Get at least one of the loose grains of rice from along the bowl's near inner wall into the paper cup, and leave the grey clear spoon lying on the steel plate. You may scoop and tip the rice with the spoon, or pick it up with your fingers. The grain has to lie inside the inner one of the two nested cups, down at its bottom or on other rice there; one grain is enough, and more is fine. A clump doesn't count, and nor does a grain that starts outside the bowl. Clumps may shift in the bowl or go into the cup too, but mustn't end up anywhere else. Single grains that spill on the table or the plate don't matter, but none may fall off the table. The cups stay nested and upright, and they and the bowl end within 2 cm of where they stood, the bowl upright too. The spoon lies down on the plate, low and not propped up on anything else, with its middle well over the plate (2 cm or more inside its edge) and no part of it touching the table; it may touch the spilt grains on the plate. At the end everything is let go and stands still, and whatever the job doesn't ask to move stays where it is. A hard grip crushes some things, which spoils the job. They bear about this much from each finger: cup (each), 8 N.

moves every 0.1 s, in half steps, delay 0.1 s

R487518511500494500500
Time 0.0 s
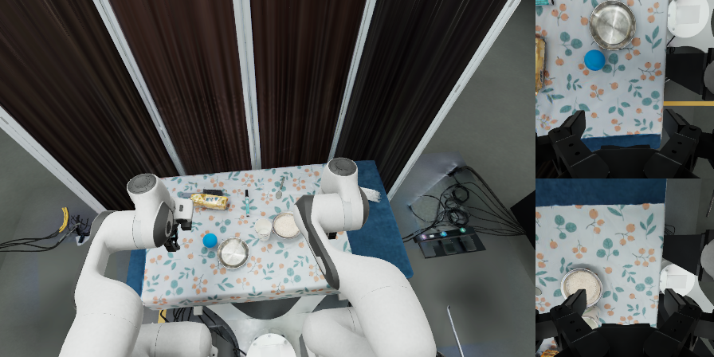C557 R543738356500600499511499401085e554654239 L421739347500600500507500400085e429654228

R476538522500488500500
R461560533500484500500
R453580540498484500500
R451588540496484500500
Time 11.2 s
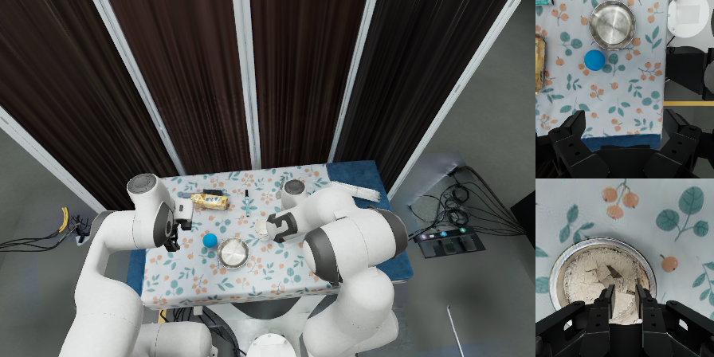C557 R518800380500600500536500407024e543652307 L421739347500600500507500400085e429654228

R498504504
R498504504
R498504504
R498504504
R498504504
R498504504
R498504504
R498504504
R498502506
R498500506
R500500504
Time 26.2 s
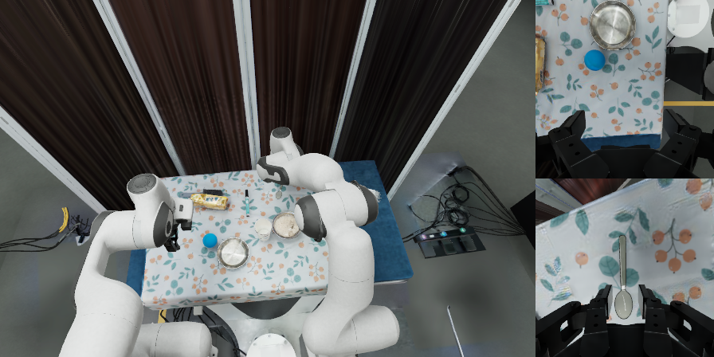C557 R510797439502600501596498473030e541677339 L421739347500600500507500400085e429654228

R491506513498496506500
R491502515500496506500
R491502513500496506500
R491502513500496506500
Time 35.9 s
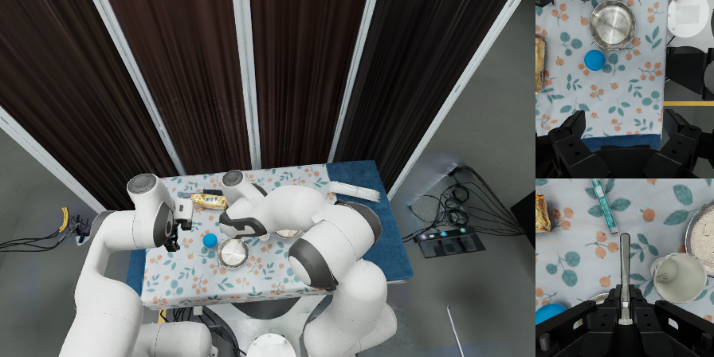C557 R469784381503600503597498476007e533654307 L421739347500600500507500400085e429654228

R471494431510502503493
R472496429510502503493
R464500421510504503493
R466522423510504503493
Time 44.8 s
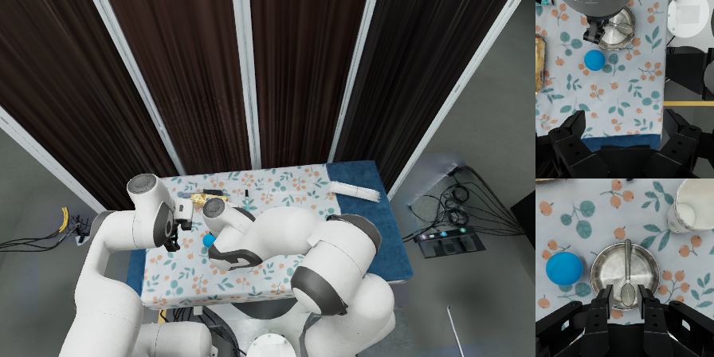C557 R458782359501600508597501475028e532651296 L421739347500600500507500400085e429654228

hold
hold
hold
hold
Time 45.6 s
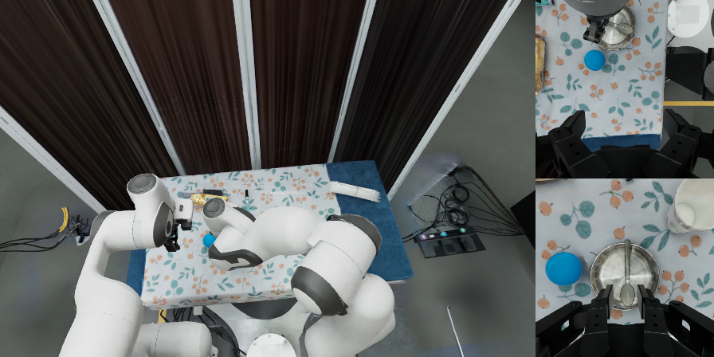C557 R458782359502600508597501475028e532651296 L421739347500600500507500400085e429654228

hold
hold
hold
hold
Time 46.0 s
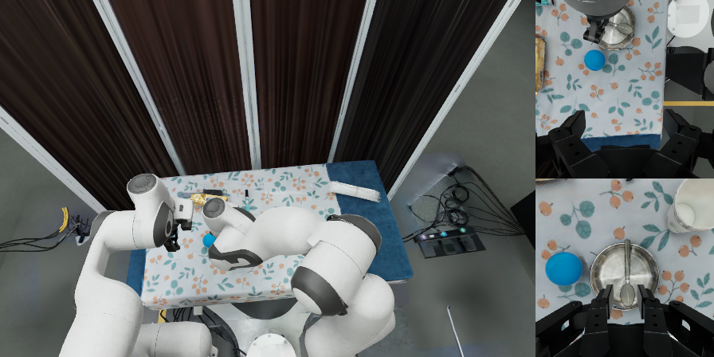C557 R458782359502600508597501475028e532651296 L421739347500600500507500400085e429654228

hold
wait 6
R496500502
R496500502
R496500502
done
